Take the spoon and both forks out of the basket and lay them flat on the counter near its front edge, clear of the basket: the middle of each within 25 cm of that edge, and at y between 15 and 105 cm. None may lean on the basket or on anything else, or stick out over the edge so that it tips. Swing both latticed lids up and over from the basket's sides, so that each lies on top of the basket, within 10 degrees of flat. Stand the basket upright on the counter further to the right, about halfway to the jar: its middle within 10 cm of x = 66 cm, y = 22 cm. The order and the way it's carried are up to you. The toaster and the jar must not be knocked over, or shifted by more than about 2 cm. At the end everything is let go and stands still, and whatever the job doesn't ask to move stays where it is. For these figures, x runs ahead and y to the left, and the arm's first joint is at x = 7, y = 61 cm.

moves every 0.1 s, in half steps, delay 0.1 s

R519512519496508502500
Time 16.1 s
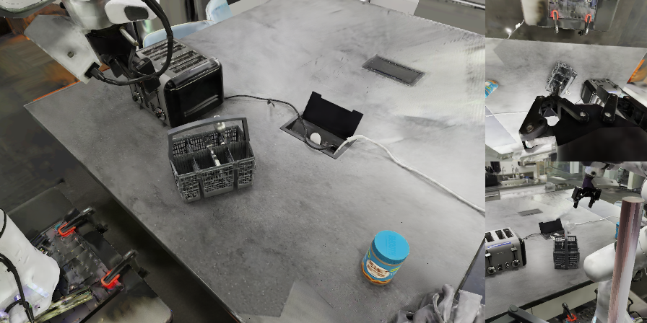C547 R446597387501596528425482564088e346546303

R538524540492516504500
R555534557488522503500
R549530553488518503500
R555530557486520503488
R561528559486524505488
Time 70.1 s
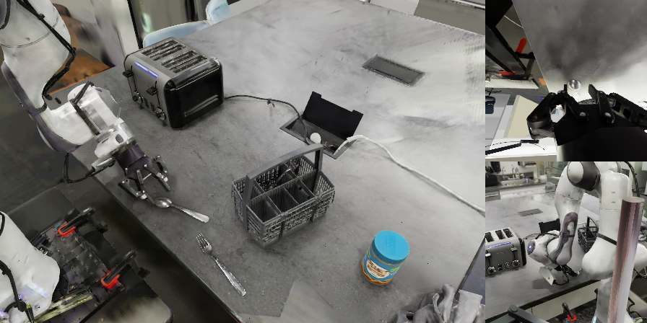C547 R440692395555572457562500579055e391542364

hold
R503458516
R504416530
R530384546494506504500
R555366555488510503500
R583372554482514503495
R595392555480518505495
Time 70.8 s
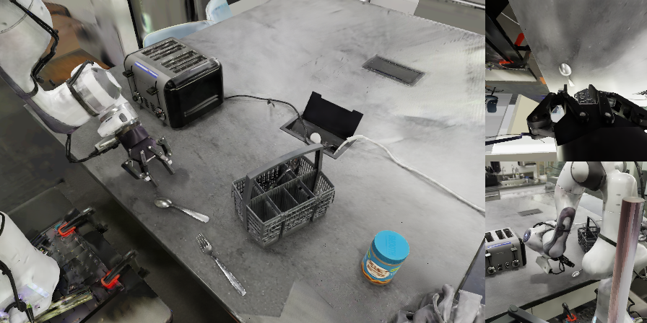C547 R446676402555571455564500577055e386539360

R592426547480518509492
R586452538481518511500
R578474536481518513500
R551494527485516513500
R551498529485516513495
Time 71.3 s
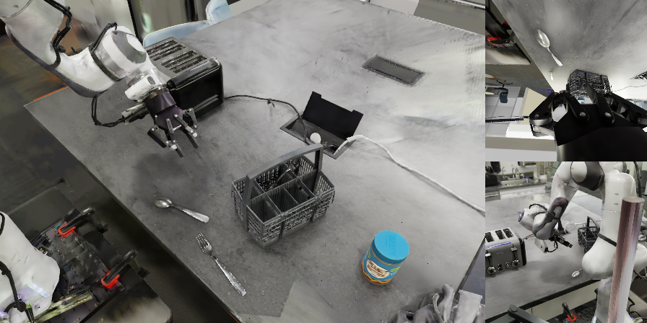C547 R465658409551566445570505571046e390541362

R557494529483516513495
R568486533483516513500
R553494529485514513500
R557498531485514513500
R561498529485514513500
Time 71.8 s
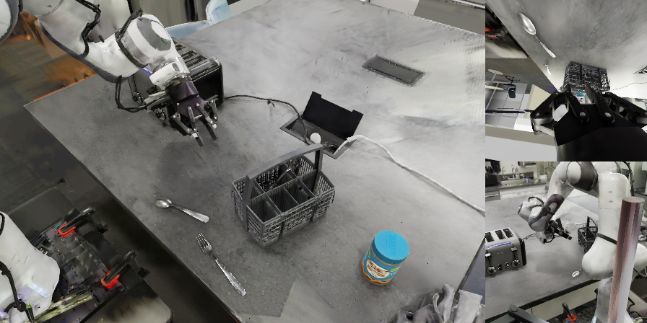C547 R476654412547564439574509567041e397545366

R573494532483516513500
R557500529485514511500
R561502529485514511491
R565502529483514511491
R575498532482514509494
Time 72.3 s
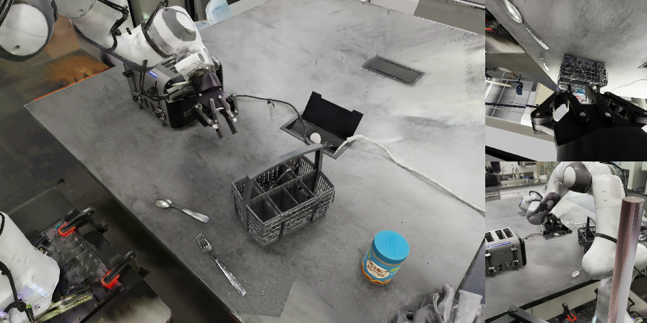C547 R489650415541562433578513561035e405551372

R559504529486510509500
R565508527484510509496
R571506524482512509495
R583504524482514507500
R563508525484510507500
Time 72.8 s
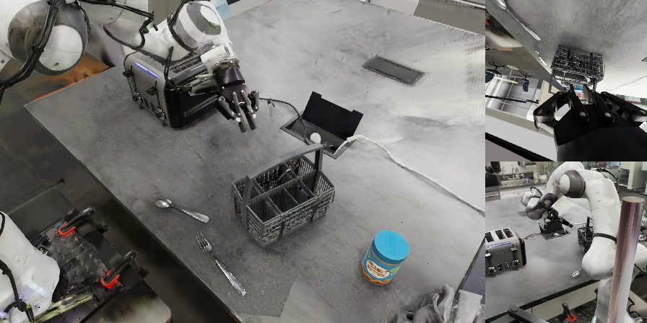C547 R503647416536559427582518555028e413560378

R565516519484510507500
R569518515482512507500
R576516512482512507500
R561520513484512507500
R548528506488508507500
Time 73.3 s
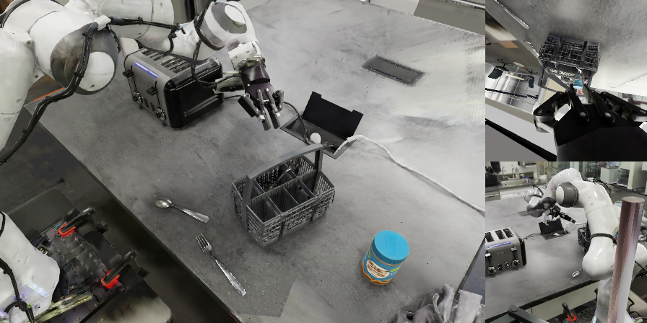C547 R519645415531554422585522548028e421574385

R534532502490506507500
R524530497492504506500
R516526495492502506500
R512524497494502506500
R508524498494500506500
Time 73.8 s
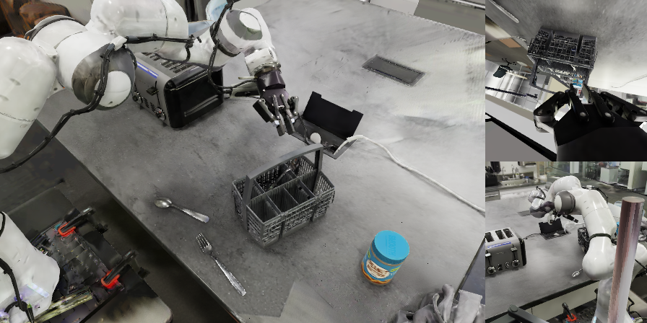C547 R526648413528553420586523546028e425582387

R510524499494500506500
R510526499494500506500
R512528501496498506500
R512530501496498506500
R508526504496498506500
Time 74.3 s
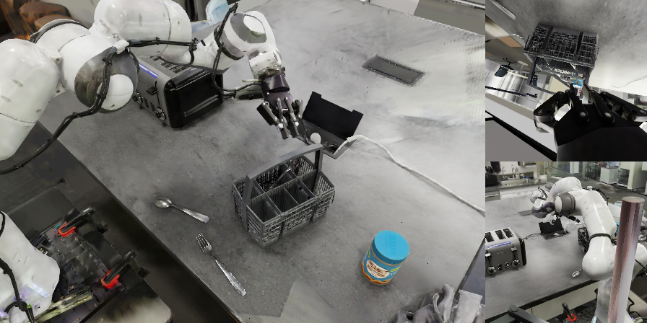C547 R528649410528552419586523545028e426584387

R504524508496498506500
R499522512496498506500
R497522514496498506500
R497522514496498506500
R497522514496498506500
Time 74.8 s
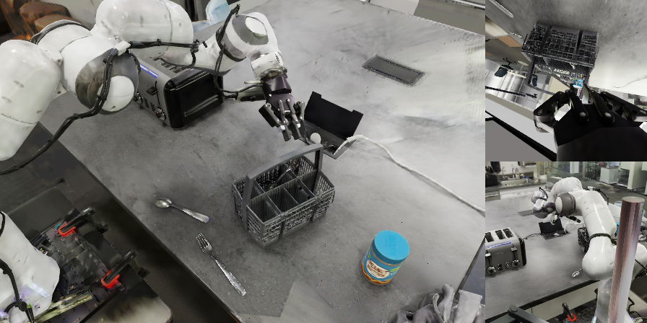C547 R529649410528552419586524545028e426584387

R497520512496498506500
R496512510
R496500506
R496492502
R496490498
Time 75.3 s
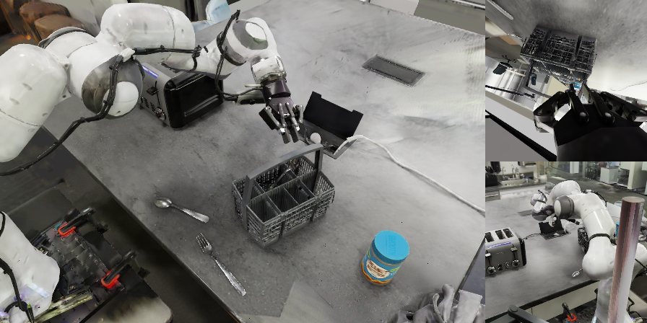C547 R529653412528551419585527546028e427588389

R498494496
R498498496
R496502496
R496502498
R496502498
R496502498
R496502498
R496502498
R496502498
R496502498
hold
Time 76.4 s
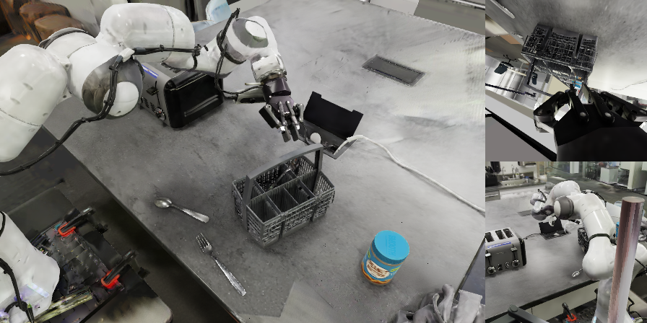C547 R529652411527551418585527545028e427588389

hold
hold
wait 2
R503512484502498498500
R505522472502494498500
R508530466502494498500
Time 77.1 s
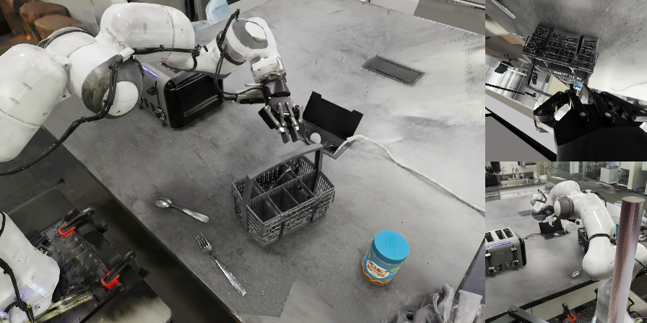C547 R529653411527551418585528546028e427588388

R510528462502494498500
R510520466
R511514475
R511510481502496496500
R511508489502496496500
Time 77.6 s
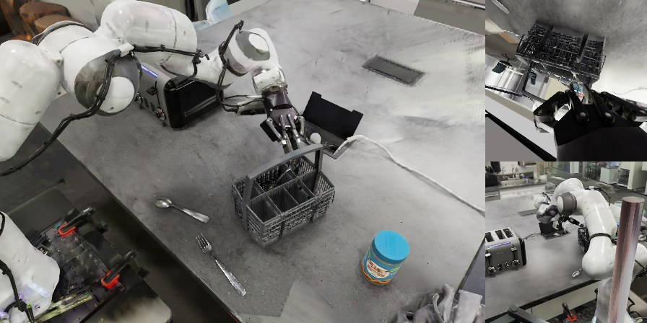C547 R530658404528552419584529547028e427583385

R510508491502496494500
R512508491502496494500
R513508489
R512506491
R512504495
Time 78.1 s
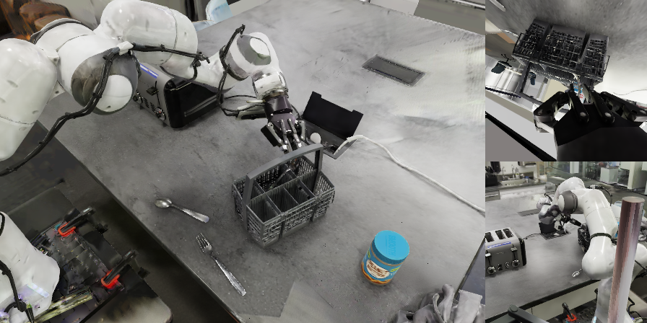C547 R530659402528552419584528547028e427582384

R512502499
R512500503
R512498503
R512498503500496496472
R510498502500498496472
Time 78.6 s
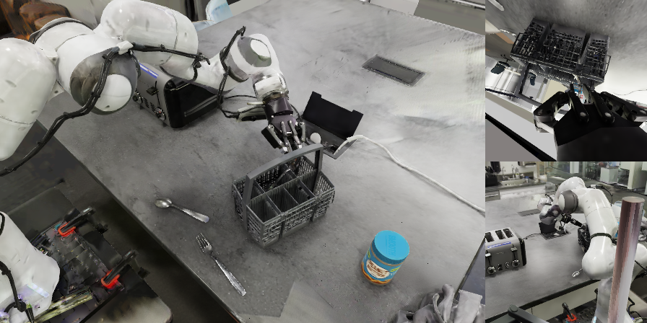C547 R530660401528552420584528547026e428581383

R508498500498498498475
R506500500498498498484
R502500500498498498494
hold
hold
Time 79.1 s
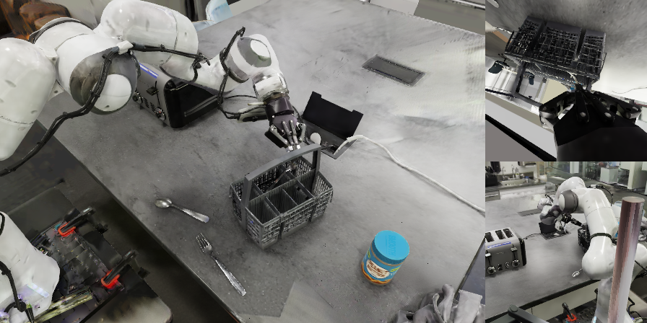C547 R532660401530551420583526548003e427581383

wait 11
R500476502
R500452502496500498498
R498416502
R496388502492502498497
R494370500490502499498
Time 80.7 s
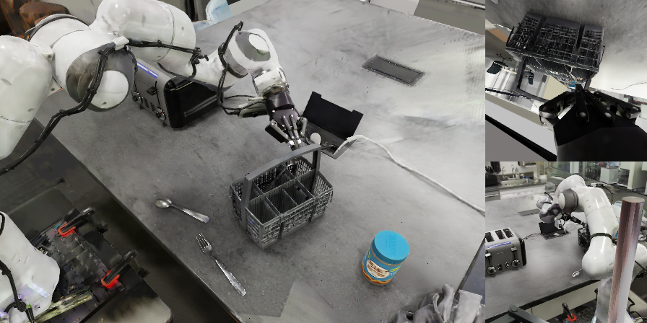C547 R532654402532551420584524549003e426579383

R494364498488502501498
R484368501490502503498
R472374503490502503497
R446410507497502514498
R423444512501502522497
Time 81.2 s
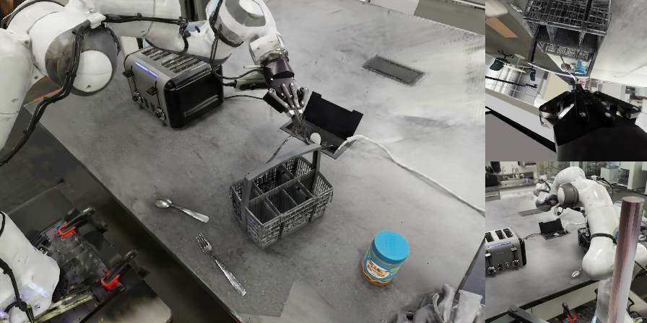C547 R529630403533547418585524548003e421571382

R411474512506504530498
R399500511510506535498
R395512509512506539498
R397518509512506539498
R397524509512506541497
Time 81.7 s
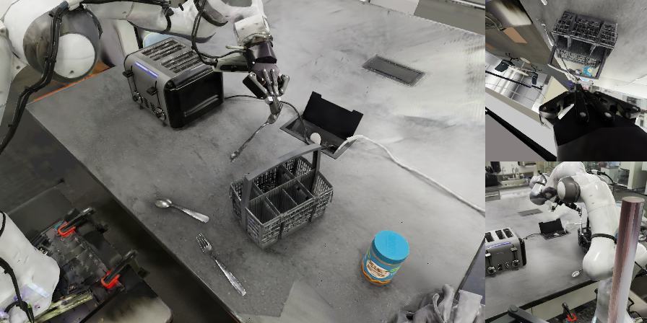C547 R513626407522557421581534547003e416564380

R397530509514506541497
R402532507514506541498
R404536507514506541498
R406540505516506541498
R410542505516504541497
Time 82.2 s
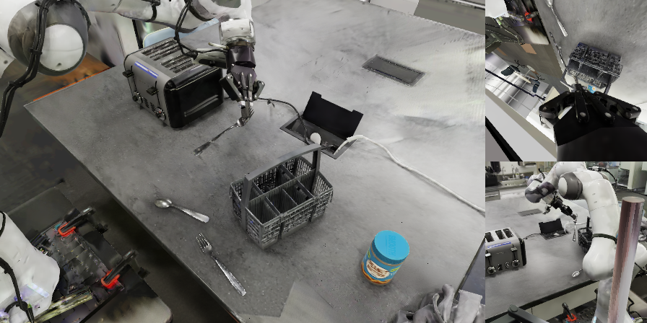C547 R497632410509565425575545548003e413560378

R412546506516504541498
R414550506516504541498
R418552508516506539498
R423558508518506539498
R427564510520504539498
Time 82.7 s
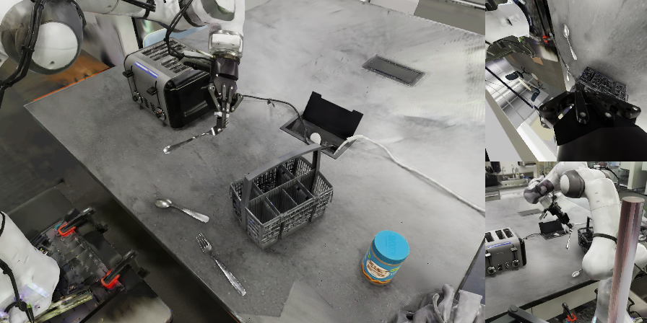C547 R482642412492571430566557549003e412558376

R433564513520504539498
R437568511520504539498
R441574513520506539498
R447576515520506537498
R455584516520506539498
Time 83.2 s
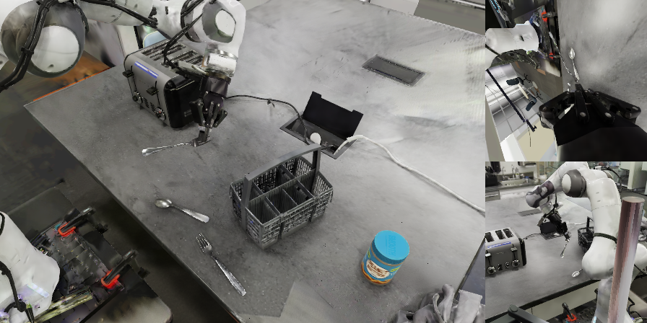C547 R469654413475573437555564553003e414559375

R461592518522506539498
R467594518520506539498
R475598519516506531498
R481598519515504525498
R485592519511504519498
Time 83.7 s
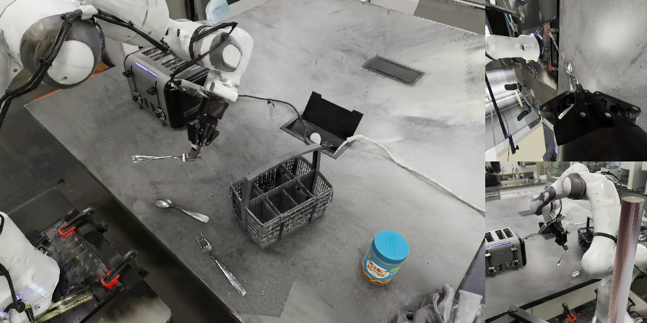C547 R462670413460573444544569557003e419563375

R489572517509504514498
R495560518507502512498
R499550516507502510498
R501544516508502508498
R503540514508504506498
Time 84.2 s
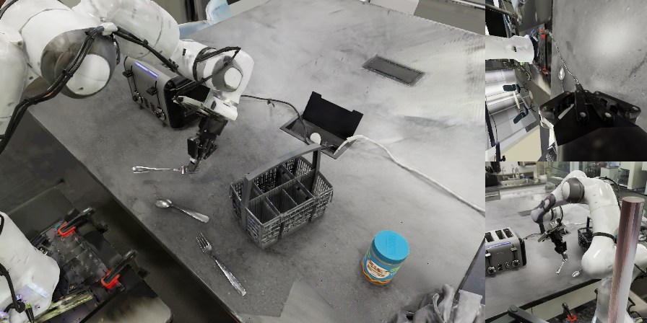C547 R460683414457572445541570559003e423568377

R503532512506504506498
R503528512506504506498
R505526510506504506498
R505528510506504506498
R505528510504504506498
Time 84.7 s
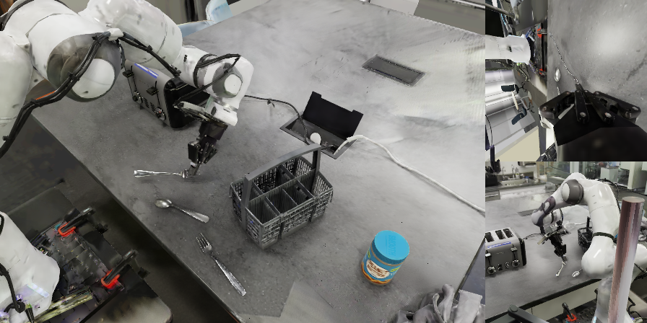C547 R459687414457572446541569559003e424570378

R505530510504504506498
R505524510504504506498
R505518510504504506498
R507512510504502506498
R507510512504502506521
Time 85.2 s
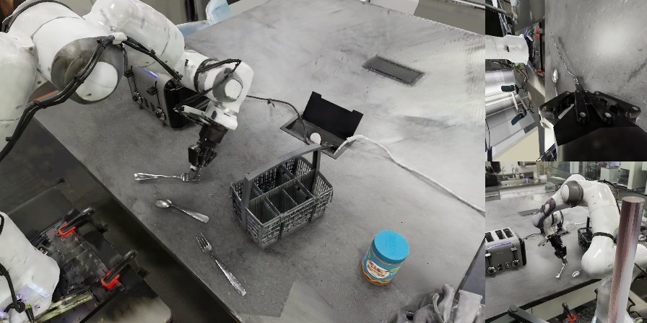C547 R459690414456572446541569559003e425572379

R507508512504502504521
R505506510504502504519
R504504506502500502510
hold
hold
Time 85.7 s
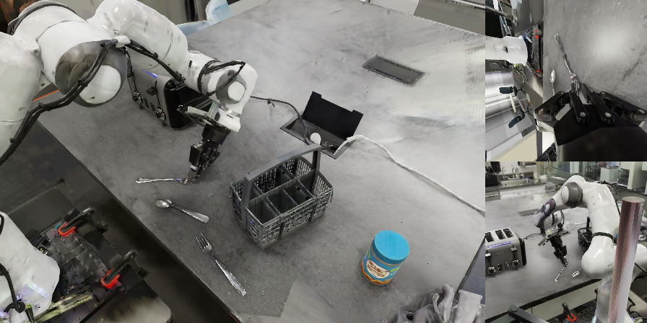C547 R460691415454572449540569560023e425573379

hold
hold
hold
hold
hold
hold
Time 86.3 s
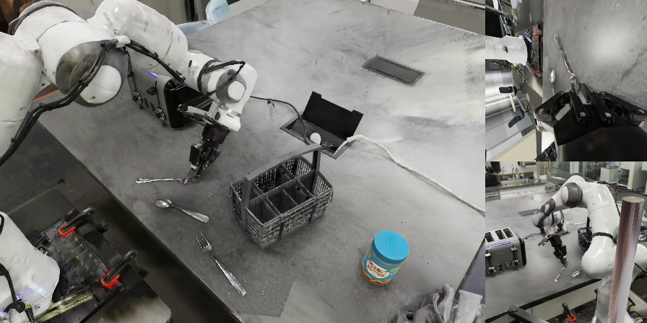C547 R460691416454572448540569560023e425574379

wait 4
R528466505
R559432513
R578416508494492500513
R586416500490482499513
R579434492484468499521
R571452486478458499512
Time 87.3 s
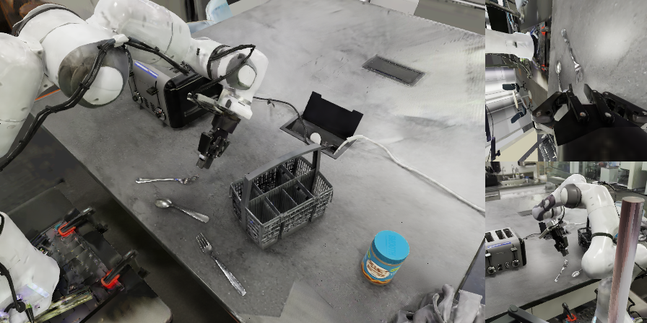C547 R469680415455570444537571560035e426576381

R567464483474452499520
R565468481472450499513
R567468479472450499520
R571466476472452499514
R573466474474452499521
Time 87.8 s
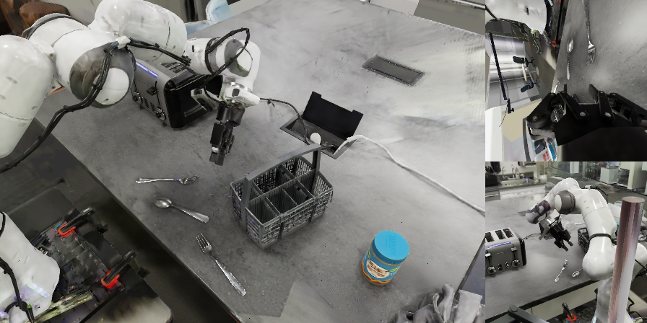C547 R480674411477558422517581555062e423582388

R574466472474452499515
R574468472474452499517
R570472469474450499509
R570480469474450501510
R570488471474448501500
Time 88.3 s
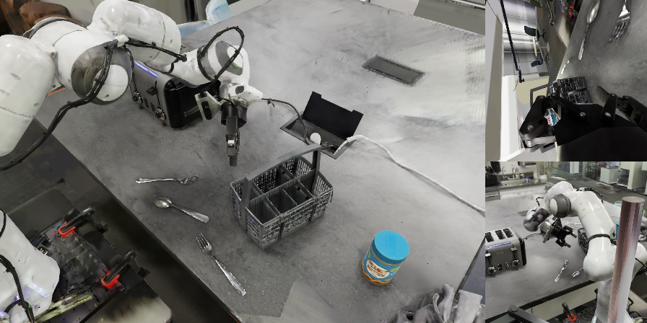C547 R491670407499545411503589545087e421584392

R553490479482462499500
R549496484484464499500
R547500488486464499500
R547502490488464501500
R534500494492472502500
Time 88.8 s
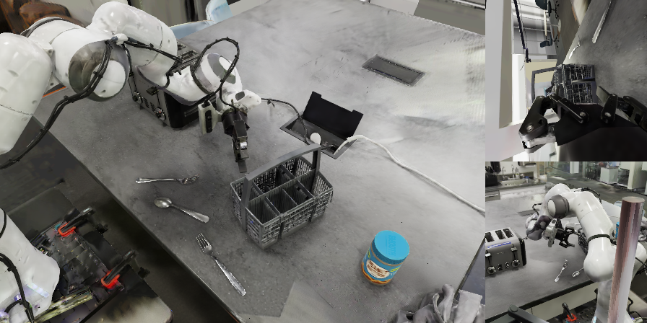C547 R499671403520532407494595532088e419584393

R528500495494476502500
R526498499494478500500
R528500501494476500500
R526502503494476500500
R526504503494476502500
